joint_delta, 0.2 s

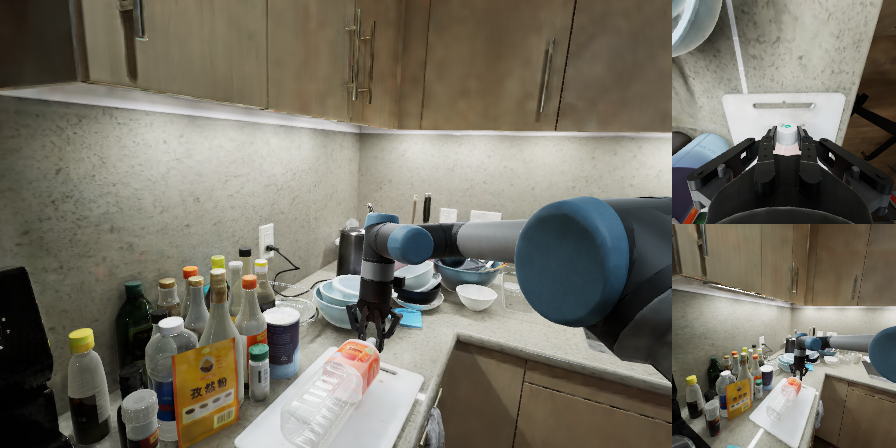R joints -193 -23 36 -95 -84 47, 852 -37 77, -12 14 -98, -87 -49 3, 30. Camera 270 449 524, 82 -53 -21, -54 -84 3

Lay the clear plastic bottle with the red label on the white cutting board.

R500502498498500501470
